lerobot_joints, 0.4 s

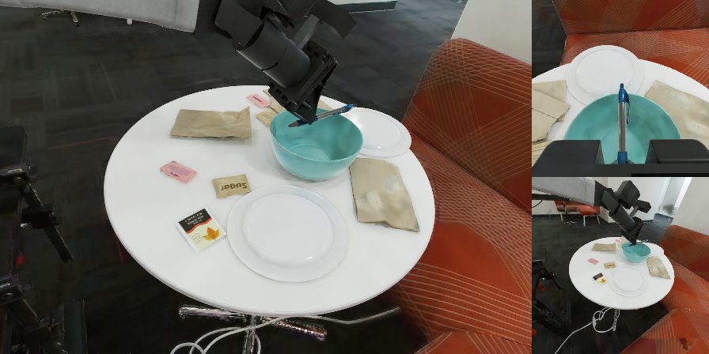R joints 1 149 137 -27 0 0, 659 11 105, 77 1 -64, 1 -100 0, 9. Camera 354 -393 416, 37 64 -68, 90 -44 8
{"j1.pos": 0.9, "j2.pos": 149.2, "j3.pos": 136.8, "j4.pos": -27.3, "j5.pos": -0.2, "j6.pos": 0.3, "grip.pos": 12}

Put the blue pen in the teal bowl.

{"j1.pos": 0.8, "j2.pos": 152.2, "j3.pos": 135.5, "j4.pos": -26.7, "j5.pos": -0.2, "j6.pos": 0.1, "grip.pos": 0}
